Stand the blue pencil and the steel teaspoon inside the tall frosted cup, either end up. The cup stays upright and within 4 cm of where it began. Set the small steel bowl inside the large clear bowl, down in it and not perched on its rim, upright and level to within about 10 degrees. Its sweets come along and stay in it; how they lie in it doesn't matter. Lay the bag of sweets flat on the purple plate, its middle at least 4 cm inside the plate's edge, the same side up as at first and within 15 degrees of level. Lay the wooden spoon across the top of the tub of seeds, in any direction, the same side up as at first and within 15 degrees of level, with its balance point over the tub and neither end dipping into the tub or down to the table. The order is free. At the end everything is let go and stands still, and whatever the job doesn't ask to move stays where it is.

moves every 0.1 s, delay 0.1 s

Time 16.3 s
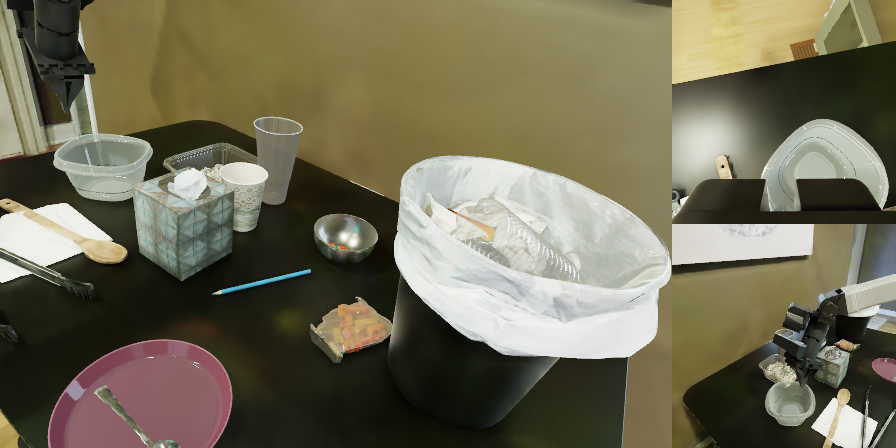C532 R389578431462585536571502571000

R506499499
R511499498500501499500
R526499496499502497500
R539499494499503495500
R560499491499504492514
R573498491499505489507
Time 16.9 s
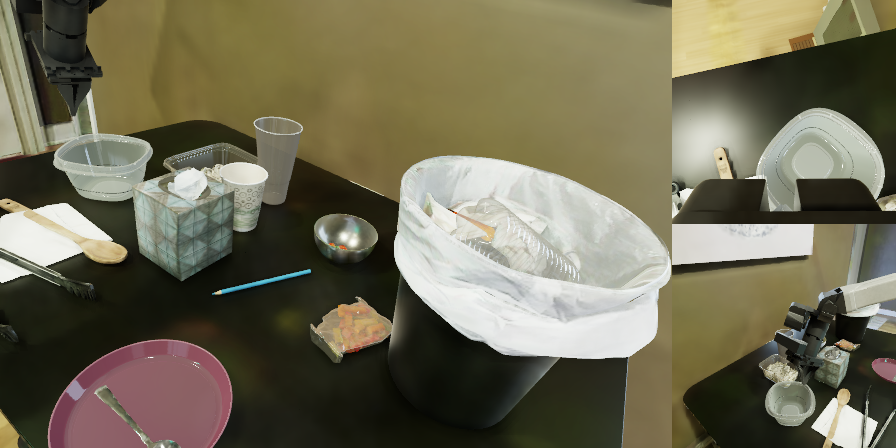C532 R397578429465587535573503568002

R582497488499504487510
R586495490499504485500
R588493492500503485514
R589492492501502484507
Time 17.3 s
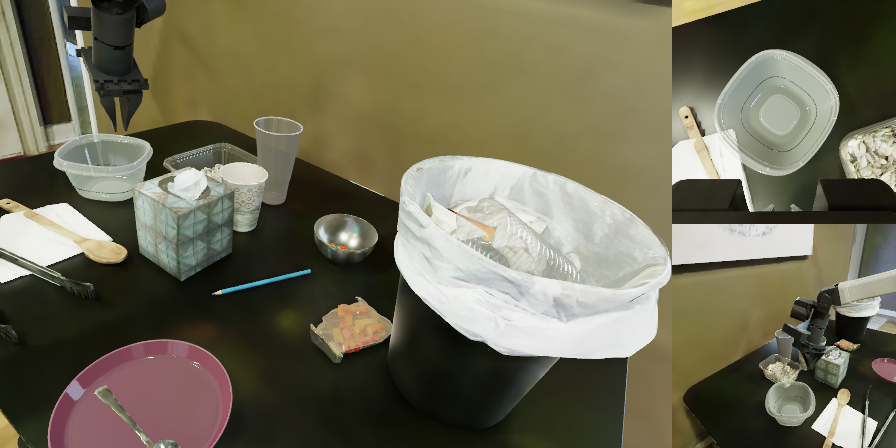C532 R422580423476591532579499562017

R589494489500501484513
R589496486499500484508
R588499483499499484509
R587500480498499485500
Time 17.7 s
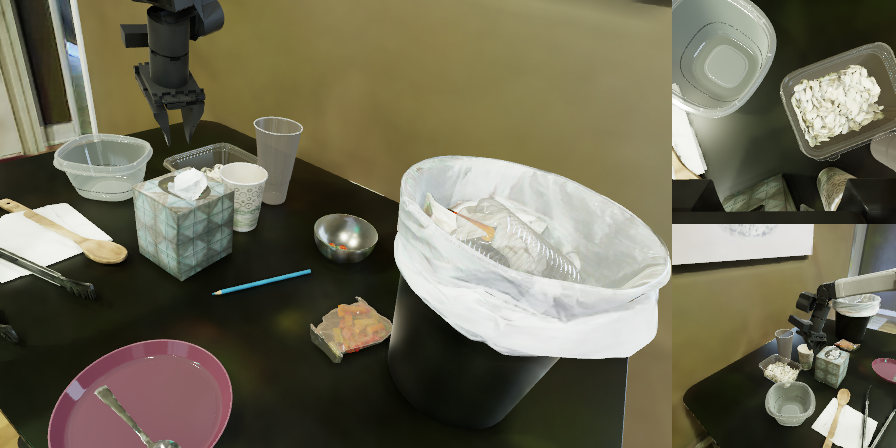C532 R449581418488594532581491558032

R586503477497498485500
R585506476496497486500
R582511472495496486500
R581514471494496487500
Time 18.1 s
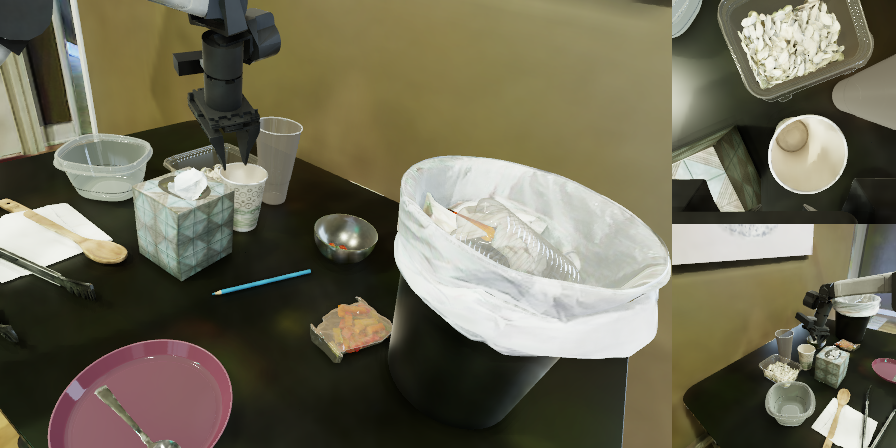C532 R474586410497596528581486557035

R576515471494496488500
R572515472495495488500
R561514475495495489500
R554513480496495490500
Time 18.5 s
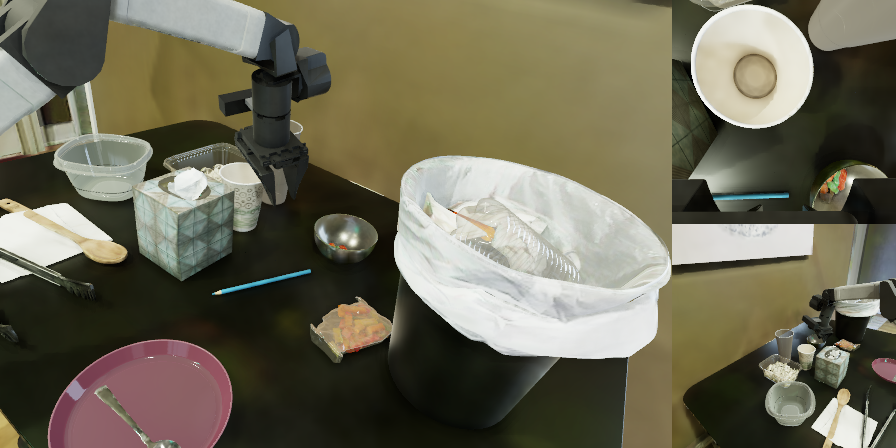C532 R495595401504597523580483558035

R543510488497495491500
R534508492498496492500
R525503496499497493500
R520499498500498494500
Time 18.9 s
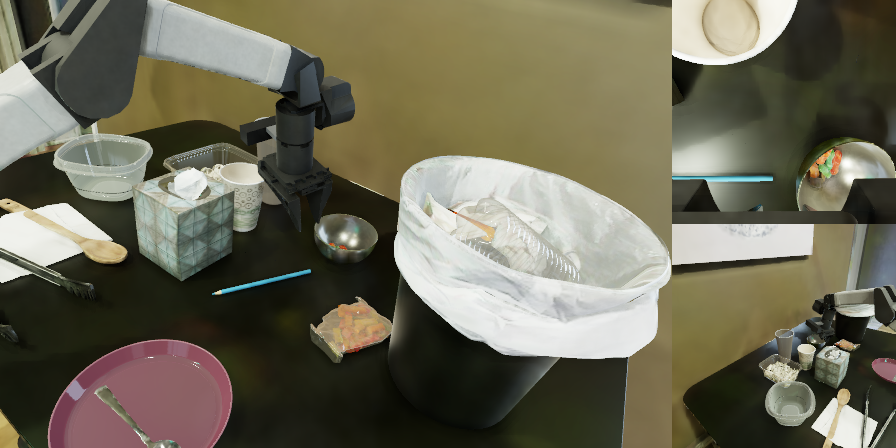C532 R504601398507598521577482561035

R516494499500498495500
R515492498500499495500
R514492497500499496500
R513493497500499496500
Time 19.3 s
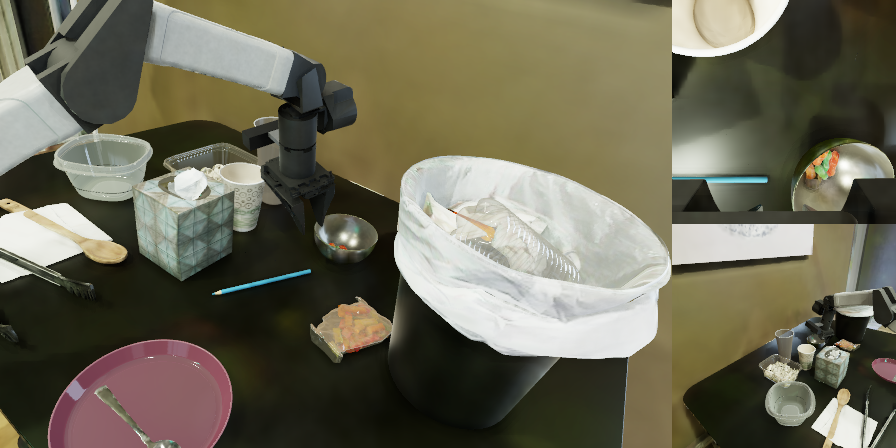C532 R505602398508597521577481561035

R512493496500499496500
R511493496500499496500
R510494497500500497500
R508494499
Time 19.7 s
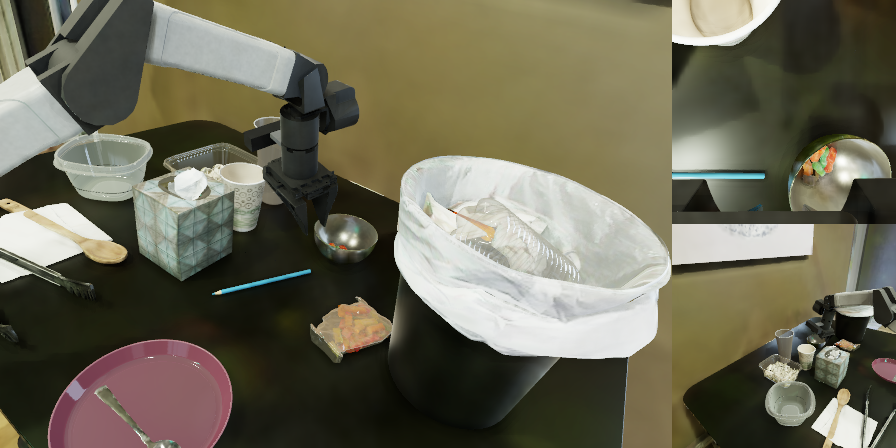C532 R507601397509597521576479562035

R504496500
hold
R497503499
R497503499
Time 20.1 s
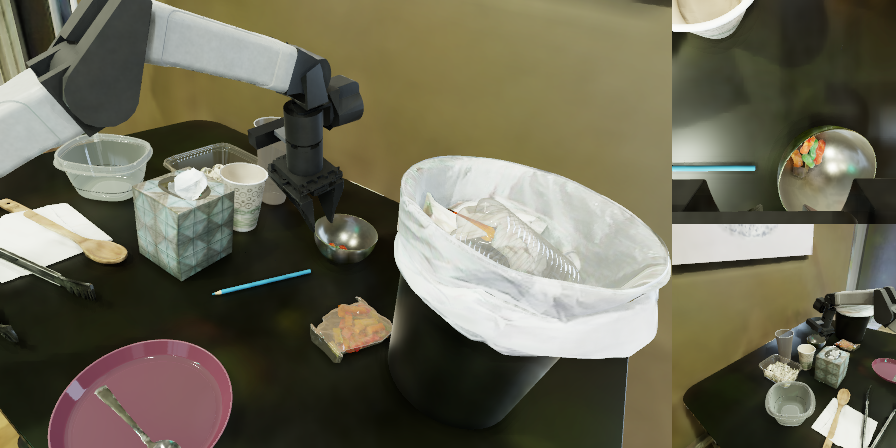C532 R508599398511597522575477562035

R497503499
R497503499
R498503499
R498503499
R498502499
R498502499
R498502500
R498502500
R498502500
R498502500
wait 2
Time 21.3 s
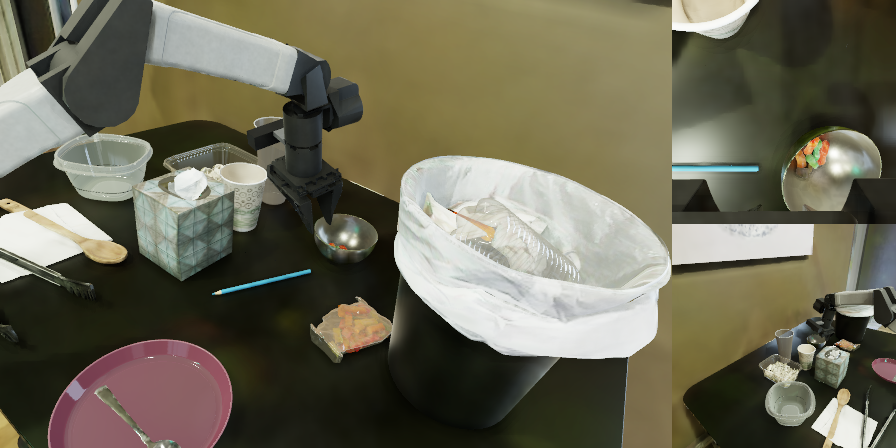C532 R508600397511597521576478562035

hold
R501504501
R502507501
R504514502
R505520502
R504523502
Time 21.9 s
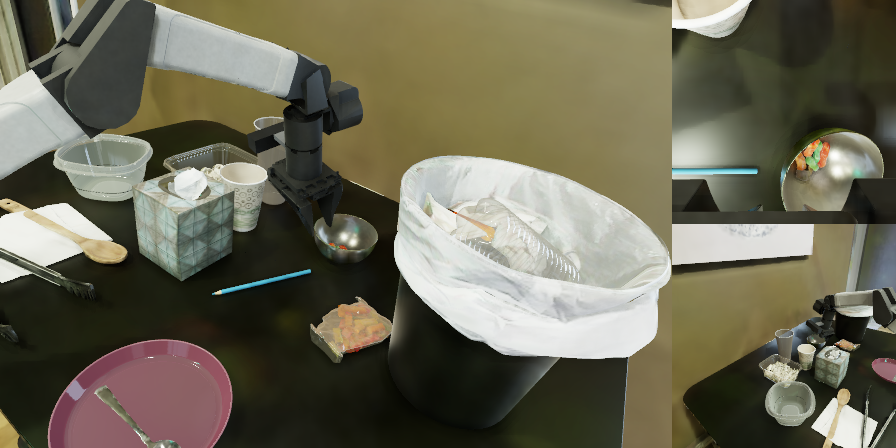C532 R509603398511597521575478562035

R504523502
R504516502
R504511502
R504503502
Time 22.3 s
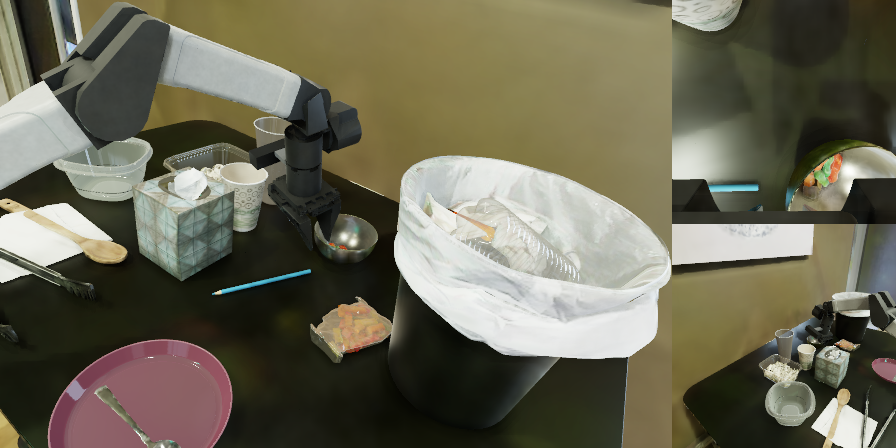C532 R508610398509598520576480562035

R505499502
R504498502
R504498502
R504498502
R504498502
R503498502
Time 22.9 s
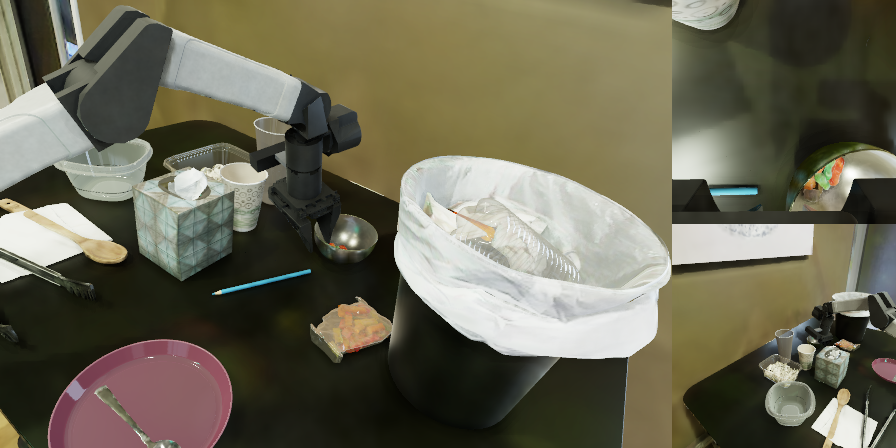C532 R509610398510597521576479562035

R503498501
R503498501
R502498501
R502498501
R503497501
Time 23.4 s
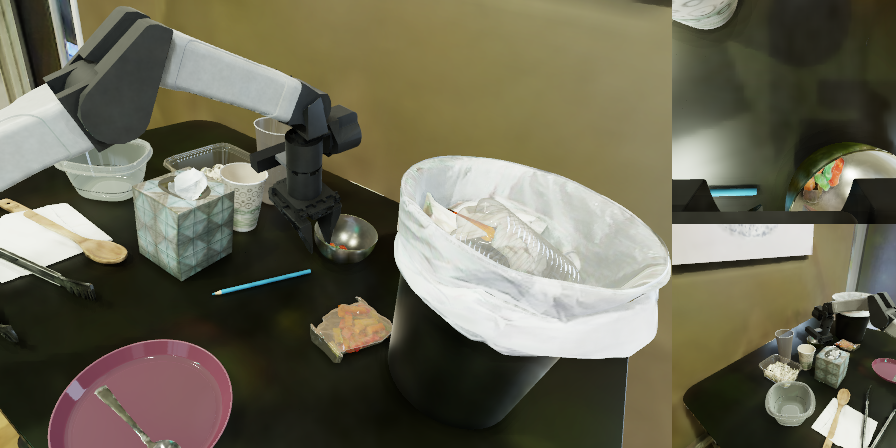C532 R509611398510597521576479562035

R502497501
R502497501
R501497501
R501497501
R501498501
R501498501
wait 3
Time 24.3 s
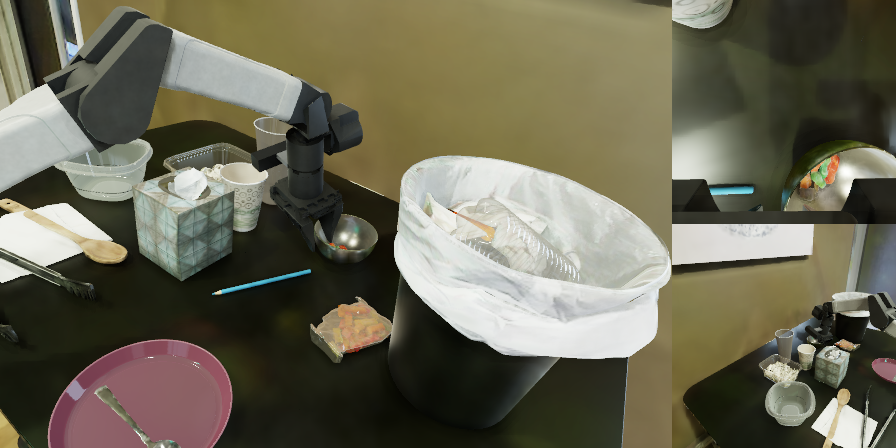C532 R510610398511597521576478562035

R500500500500500500466
R500500500500500500466
R500500500500500500482
hold
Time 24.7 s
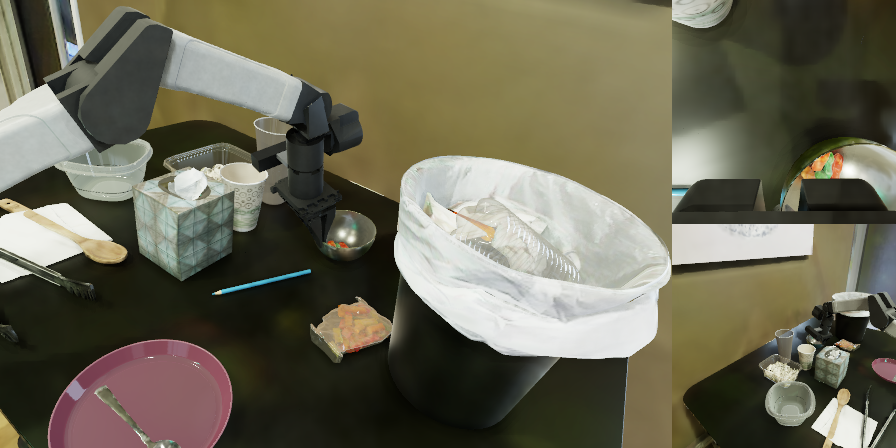C532 R510610398511597521576478562002

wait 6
R499496499
R498493499
R497485498
R496478497
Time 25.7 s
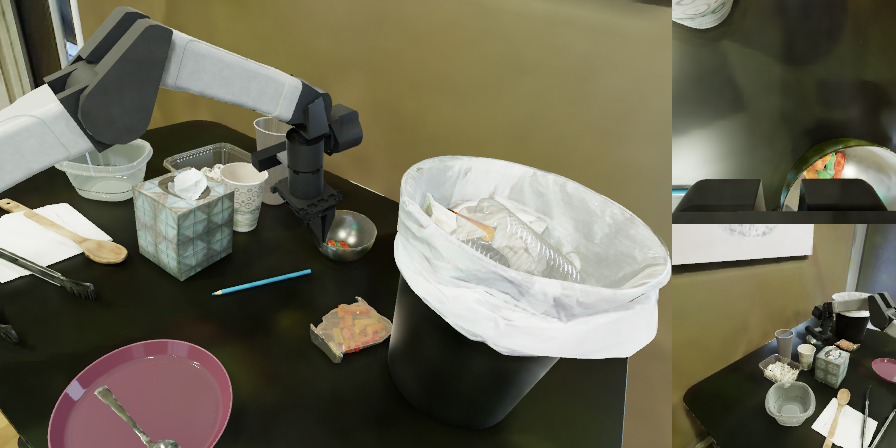C532 R509610398510597521576479562003

R495471496
R498464498
R499462499502500497498
R501460501503500496498
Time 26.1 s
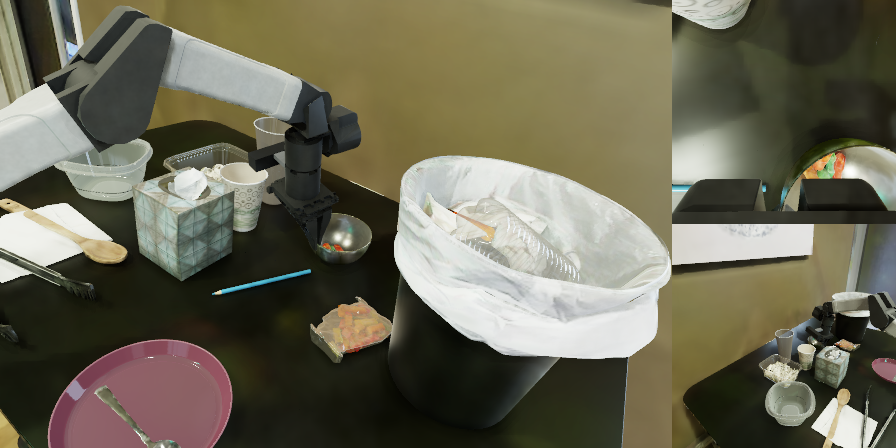C532 R507610396506598518577484562003

R503461503504500495498
R504462504504500494498
R504464504504500495498
R503466503503500495498
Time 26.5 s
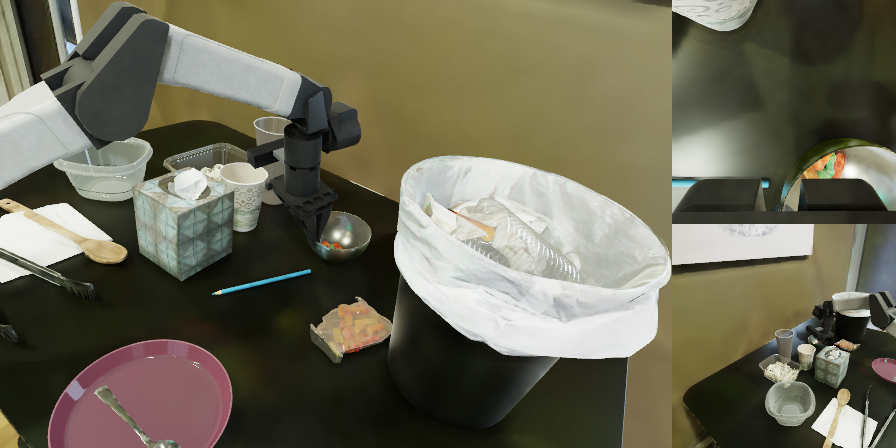C532 R507608396507598518576483562003

R503468503503499495498
R503468503503500495498
R503471502503500496498
R501479501502500497498
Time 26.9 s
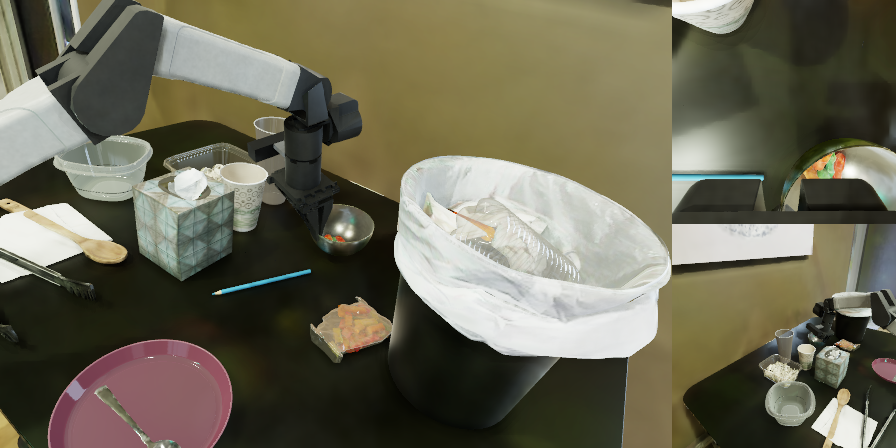C532 R508602397510597521576479562003

R499492500
R497503498
R497509497
R499507498
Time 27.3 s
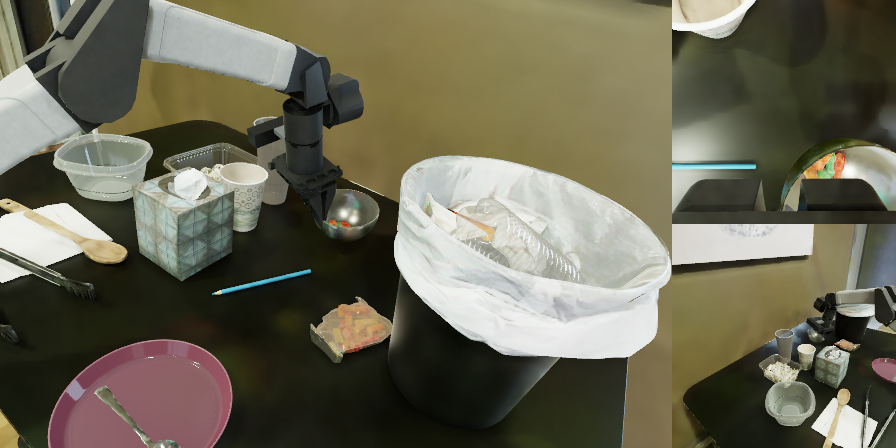C532 R508599397511597522576478562003

R500504500
R501503501
R501503500
R501503500
R501503501
R500503501
R501503501
R501503500
R500503500
R500503500
R500503500
R499503500
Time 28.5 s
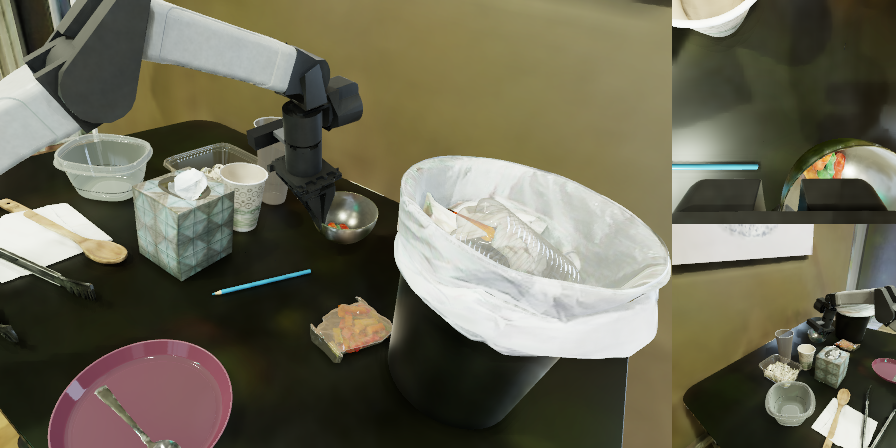C532 R508599397512597522576477561002

R500503500
R497498501
R493494501
R485481503499502501498
R476468504499503501498
R464450509500504500498
R459431515503504498498
R451420516504505497498
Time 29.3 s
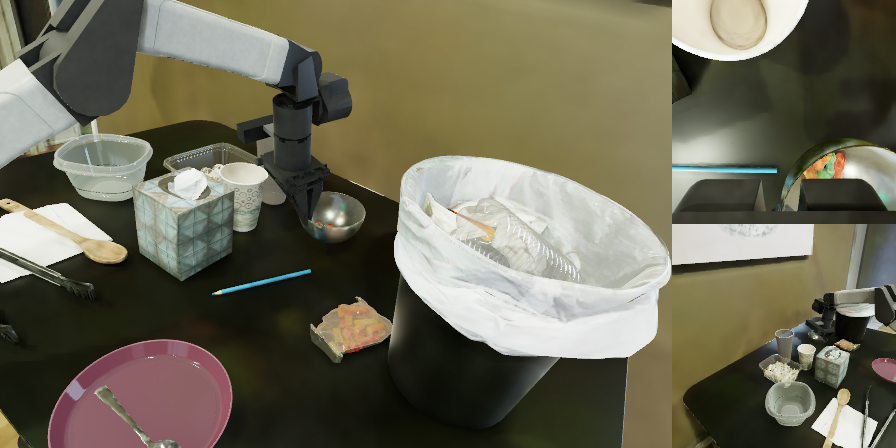C532 R498594398507598516577485562003

R448421516505505496498
R442434515504504497498
R437447513502503500498
R432461514500501501498
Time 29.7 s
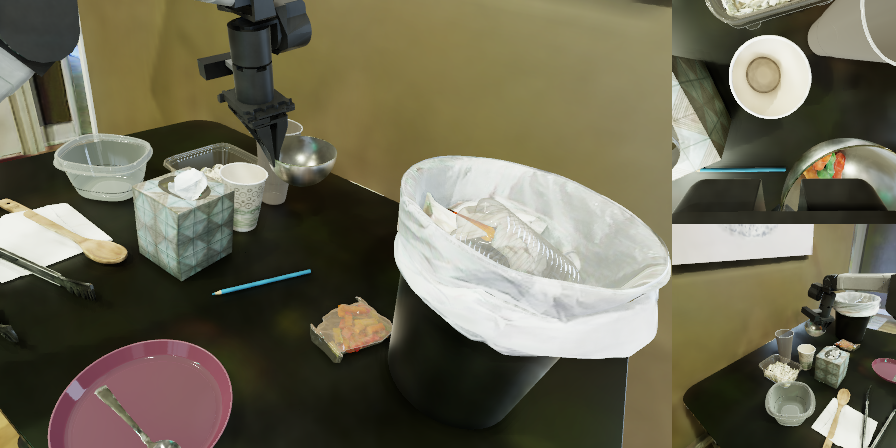C532 R481573405510598519577481561002

R431469516500500502498
R429476517500498502498
R428480517500497502498
R428485517500496501498
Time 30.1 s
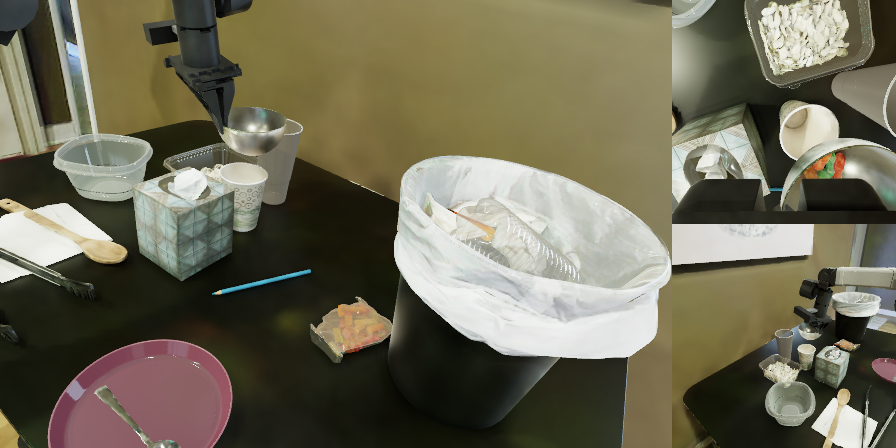C532 R458568413506598517573484566002

R428489517499495501498
R429493516499495502498
R430496515499495502498
R431501515499495502498
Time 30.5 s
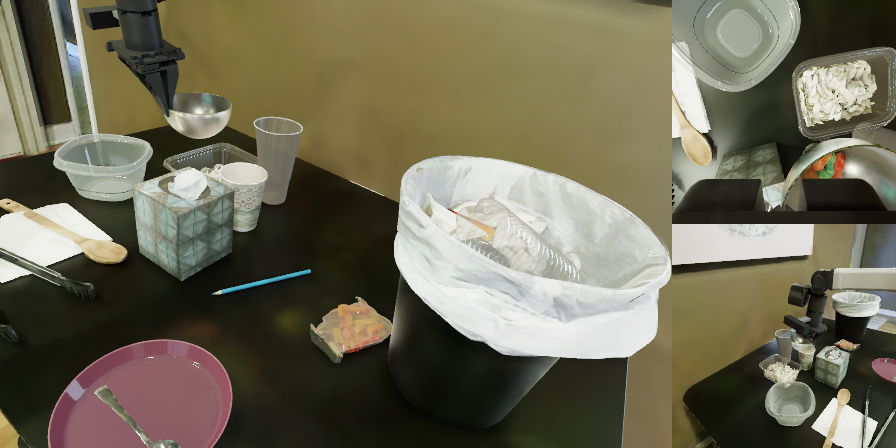C532 R433568421502599516566486574002

R431505514498495503498
R433511513496494503498
R435517514495494504498
R442521513495495504498
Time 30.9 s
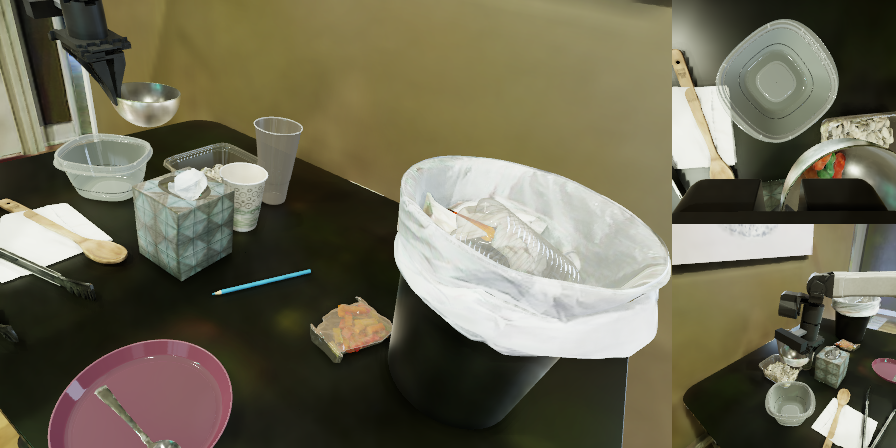C532 R410570426499599514558489581002

R447522510495496505498
R459518506495498504498
R467515504496499504498
R479511502498500503498
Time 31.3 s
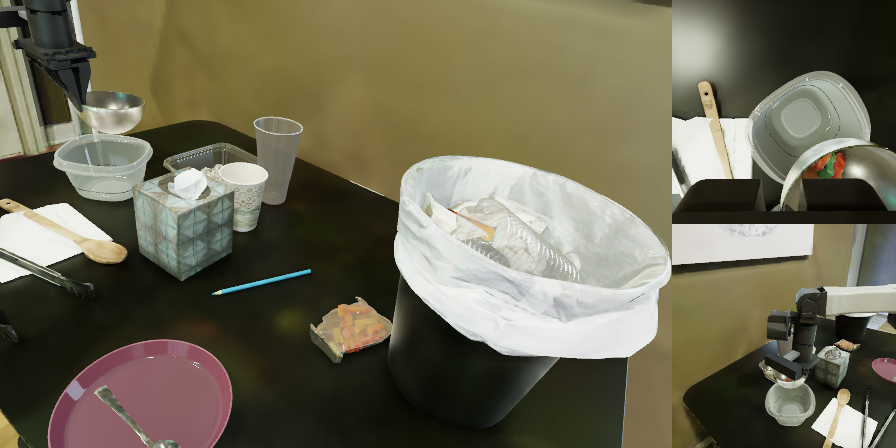C532 R396577429496600508553495585002

R487508500498501503498
R492505500
R494505500
R494504500
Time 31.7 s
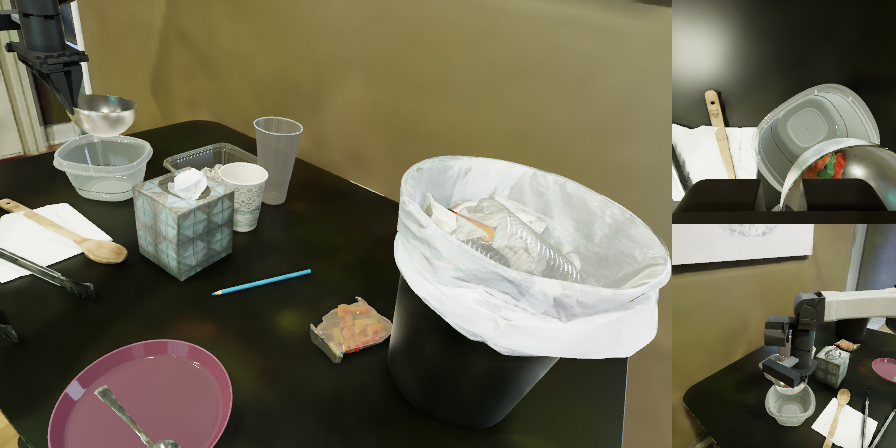C532 R394578429495600507553496585002

R494503500
R494503500
R495503500
R495502499
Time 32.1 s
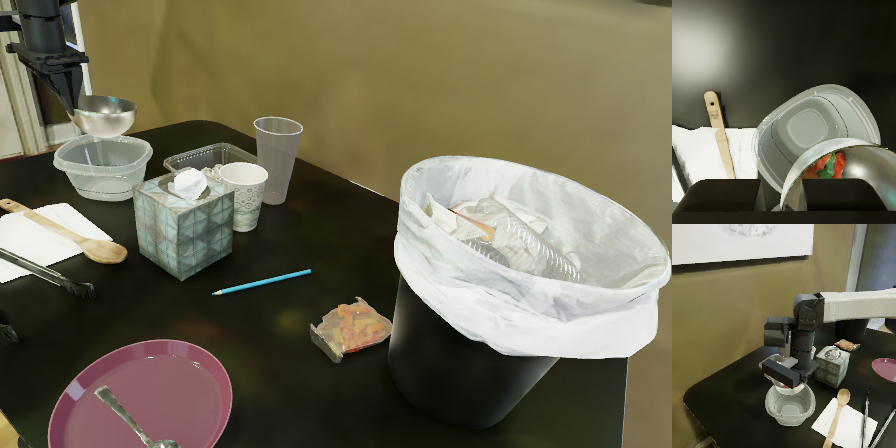C532 R394579429495600507553497585002

R496501499
R497500499
hold
hold
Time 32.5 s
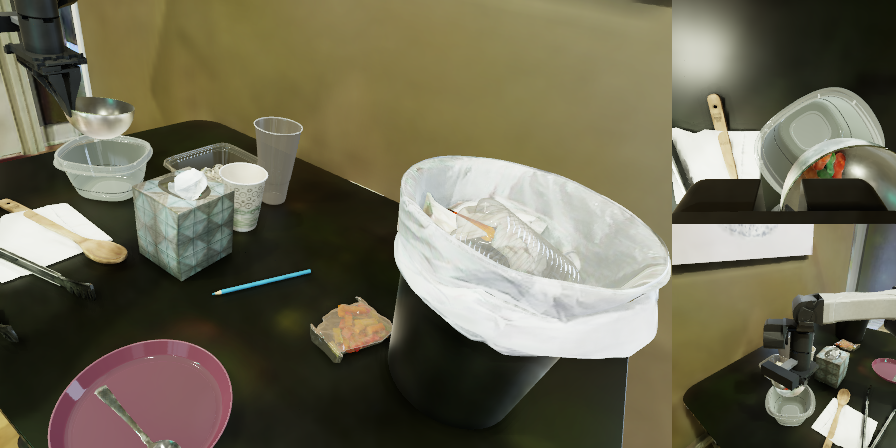C532 R393579429494600507554498584002

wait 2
R501504500
R501508501
R501519501
R502529498
R502534494
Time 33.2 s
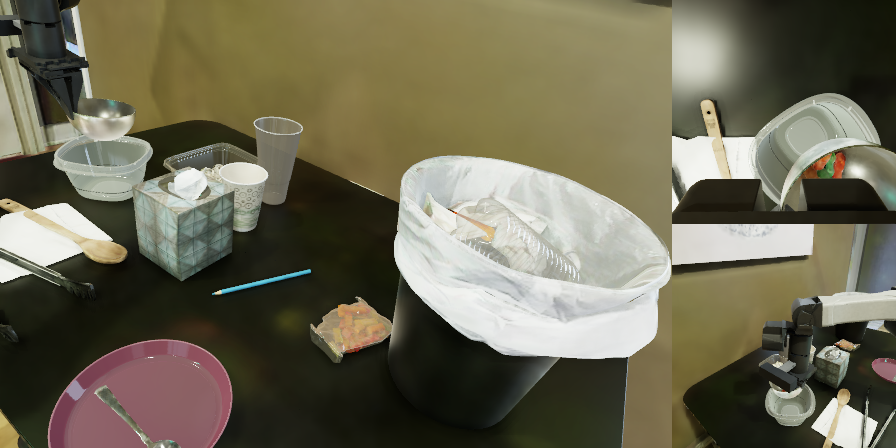C532 R392584431494599508554497584002

R502532494499499499498
R502529495
R502525494
R501519496
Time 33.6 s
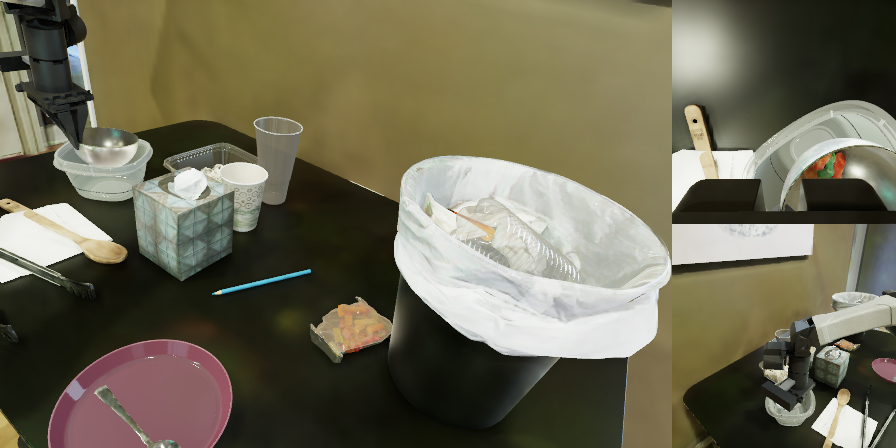C532 R392598430494600506554498584002

R501518497
R501515496
R501515495
R501512494
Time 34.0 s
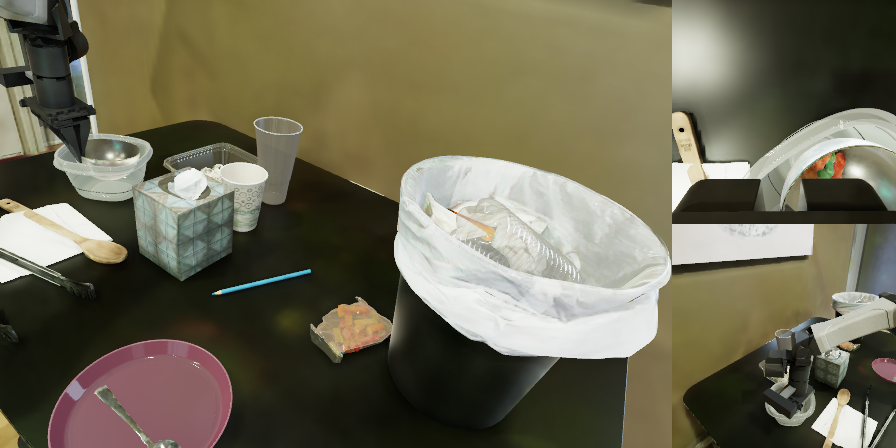C532 R392603430494599508554496584002

R501510494
R501507495
R501506495
R501505495
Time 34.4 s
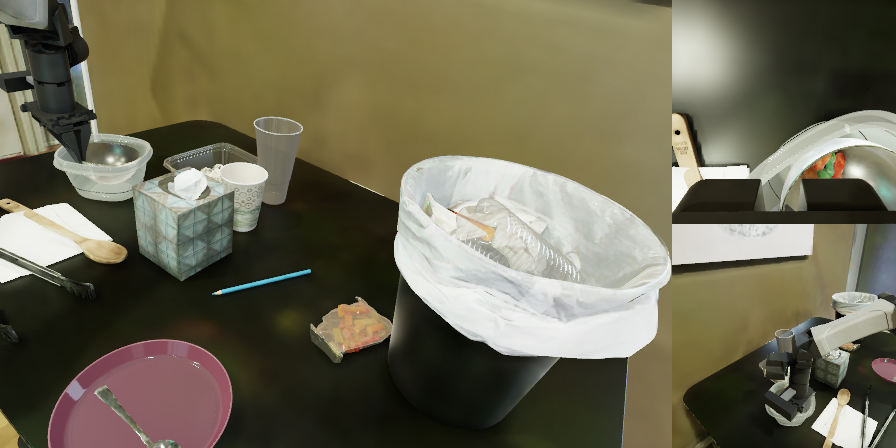C532 R392604430494599508554496584002

R501505495
R501505495
R501505495
R501504496
R501501497
hold
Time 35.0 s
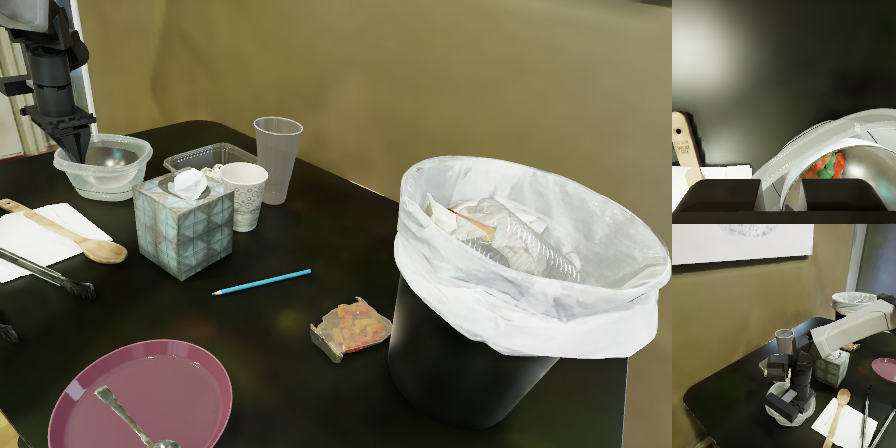C532 R393606429494600507554498584002

hold
R501498502
R501497502
R501497501
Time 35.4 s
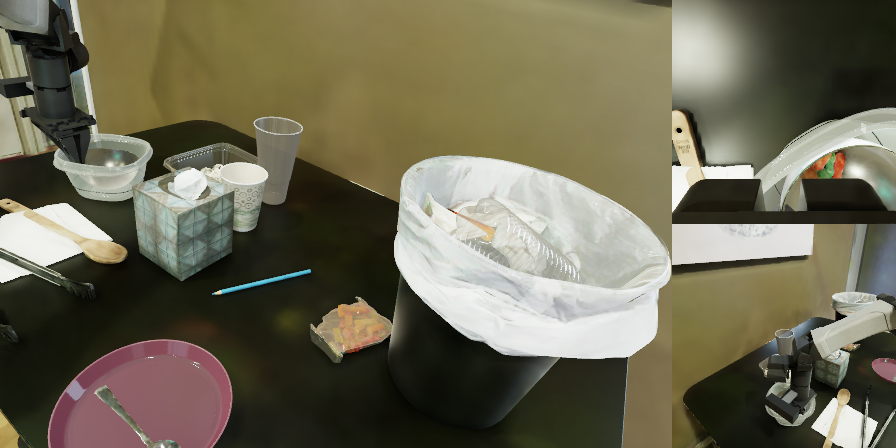C532 R393606429494600506553498585002

R500497501
R500497501
R501497501
R500497501
R500497501
R500498501
R500498501
R500498501
R500498501
R500498501
R500498501
R500498501
R501498502500501500514
R501498503500501501510
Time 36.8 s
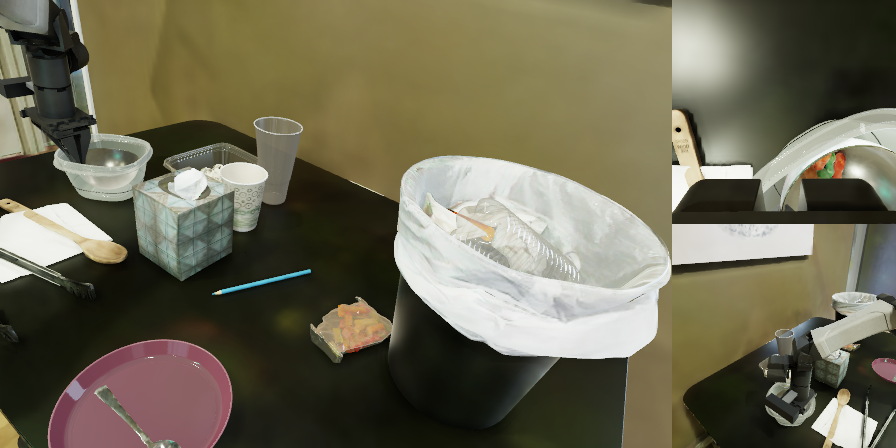C532 R393606429494600506553498585004

R501498503501500501508
R500498503
R500498503
R501498502
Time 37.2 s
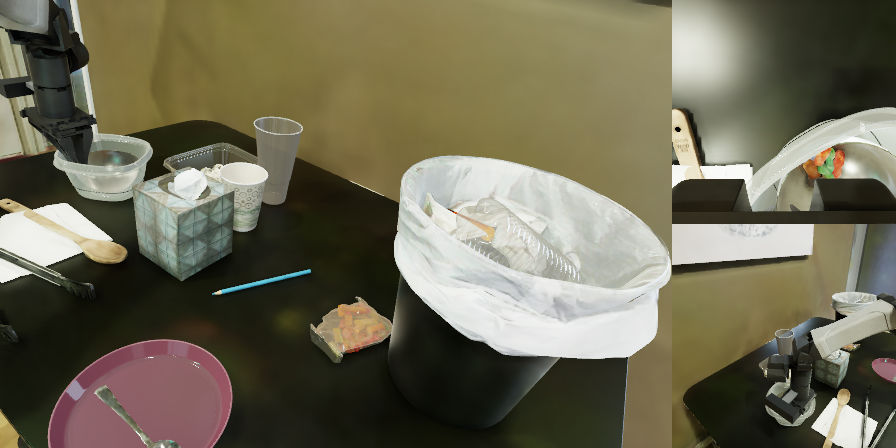C532 R393606429494600506553498585012

R501493502
R500488502
R499475502
R499463503
R499453505503501501500
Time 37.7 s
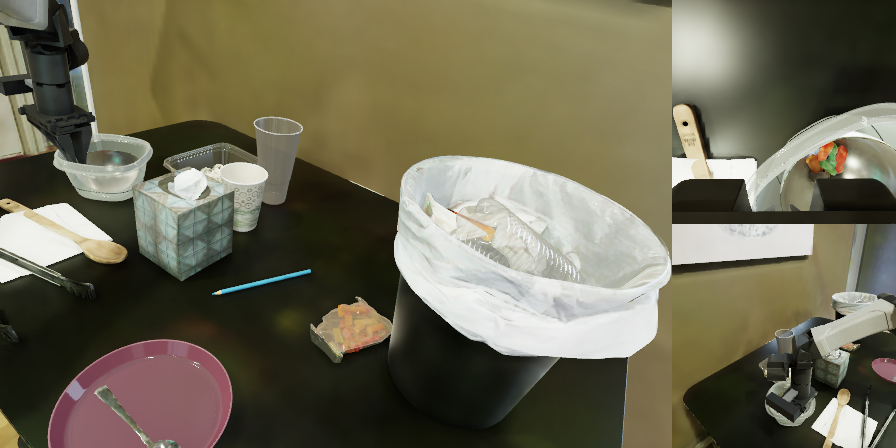C532 R393602427495600504553500585012

R499449506504501501500
R499453504504500502500
R500461501504500502500
R501475494503499504500
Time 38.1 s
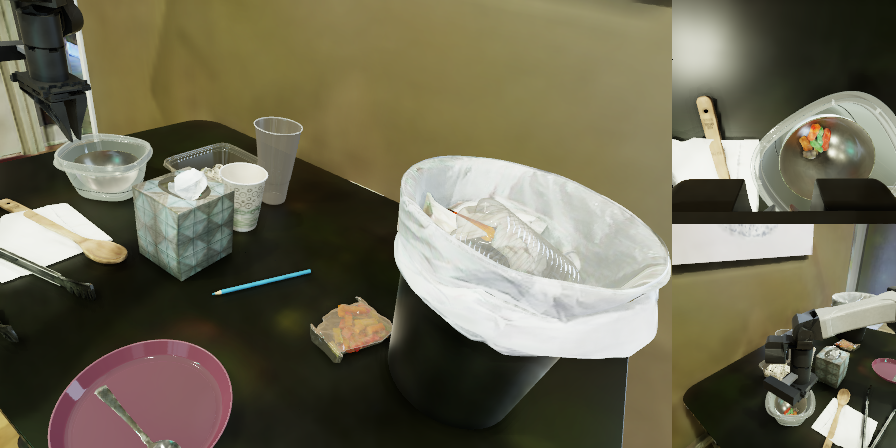C532 R393587428494600506553498585012

R502486490502498506500
R504500478501496509512
R507512469501496511512
R510524456500495514515
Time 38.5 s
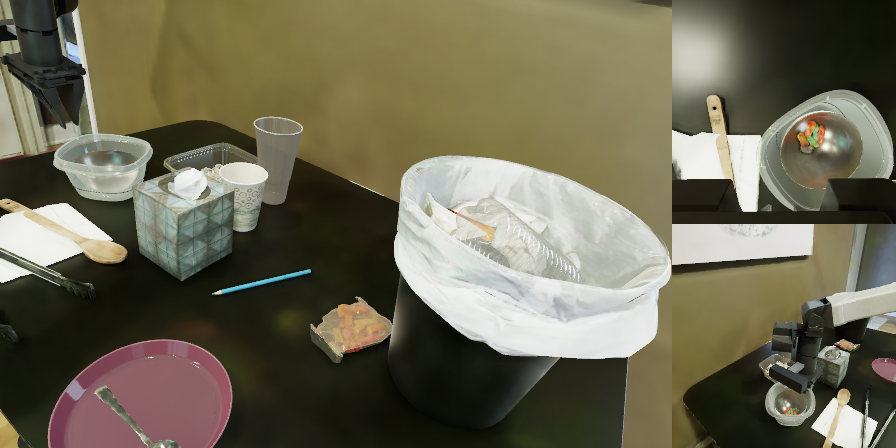C532 R394584424489599512550495586025

R510531450500494515509
R507538447501492516500
R504543448502492517500
R501544453502493515500
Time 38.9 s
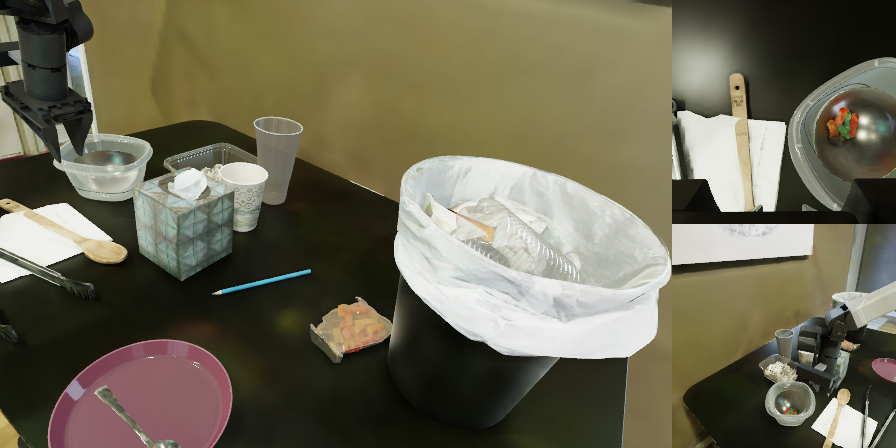C532 R399595409475595516547497588034

R499543459502494514500
R496535470502495511500
R496529477501496509500
R495519487501497507500
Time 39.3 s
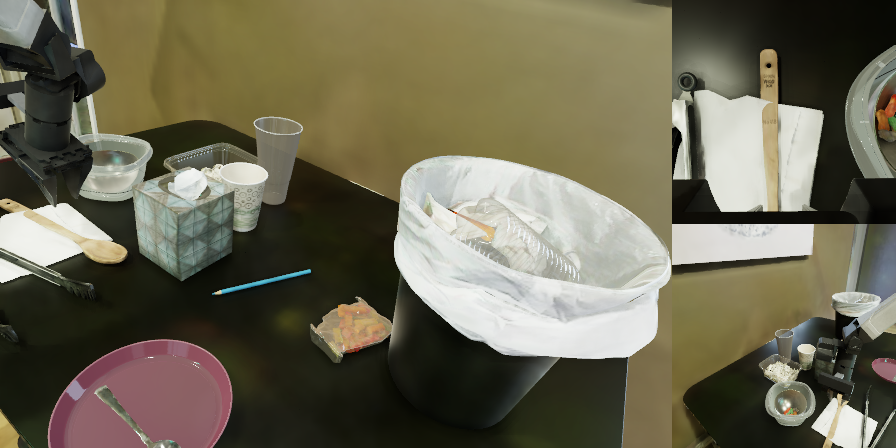C532 R400607399465592518543498590034

R496513491500498505500
R497509493499499504500
R498508492498500503500
R498508491497500503500
